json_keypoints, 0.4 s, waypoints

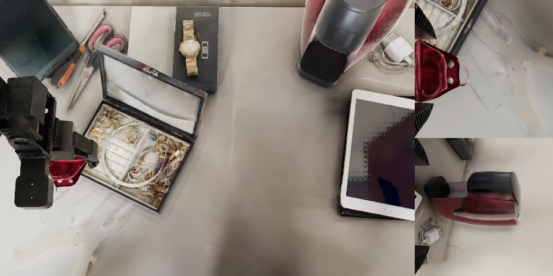R 368 -331 218, 93 27 -27, 28 -96 1, 94. L 392 300 57, -9 1 -100, 4 100 0, 83. Camera 173 55 954, 27 -2 -96, -6 -100 0
{"right": {"points": [256.9, -362.5, 250.6, 352.1, -275.6, 218.1, 383.9, -385.5, 218.8]}, "left": {"points": [402.3, 299.4, 176.3, 393.4, 351.7, 57.0, 389.7, 248.9, 56.6]}}

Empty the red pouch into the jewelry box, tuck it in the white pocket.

{"left": {"points": [427.8, 261.7, 177.5, 431.8, 309.1, 57.4, 428.6, 213.5, 57.7]}}
